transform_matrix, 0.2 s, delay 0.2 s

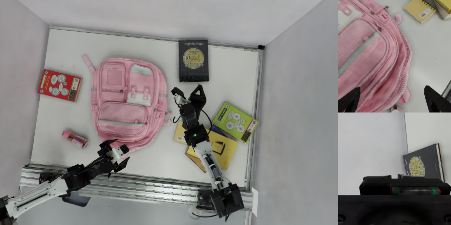R 513 -235 193, 89 -20 -41, -39 13 -91, 12. L 209 87 140, 44 -44 -78, -77 -63 -8, 96. Camera 357 -126 1174, 4 1 -100, 10 -99 -1
right matrix: -0.232 -0.394 0.890 0.513 -0.972 0.125 -0.198 -0.235 -0.034 -0.911 -0.412 0.193; gripper: 0.012
left matrix: 0.457 -0.774 0.438 0.209 -0.640 -0.628 -0.443 0.087 0.618 -0.078 -0.783 0.140; gripper: 0.096

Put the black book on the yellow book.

right matrix: -0.456 -0.484 0.746 0.519 -0.862 0.447 -0.237 -0.232 -0.219 -0.752 -0.622 0.143; gripper: 0.028
left matrix: 0.457 -0.774 0.438 0.209 -0.640 -0.628 -0.443 0.087 0.618 -0.077 -0.782 0.140
